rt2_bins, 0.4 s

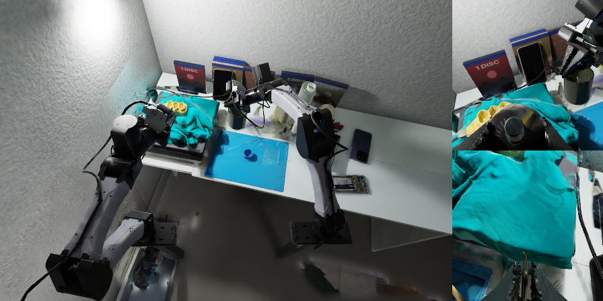R 484 20 127, 7 86 -51, 99 -2 10, 11. L 311 204 290, 85 -44 -28, -51 -84 -22, 31. Camera -160 31 946, 47 -1 -88, -1 -100 0

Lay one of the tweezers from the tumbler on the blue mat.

0 129 129 129 128 127 128 255 128 128 128 128 128 128 179
